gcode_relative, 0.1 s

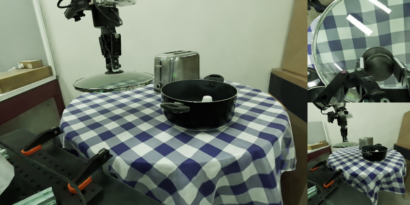R 384 16 191, -5 -4 -100, 43 90 -6, 48. Camera -9 -398 288, 77 52 -37, 55 -84 -5

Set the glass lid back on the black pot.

G91 G1 X15.9 Y-22.5 Z-2.1 A0.1 B-0.3 C-0.1 S7.1
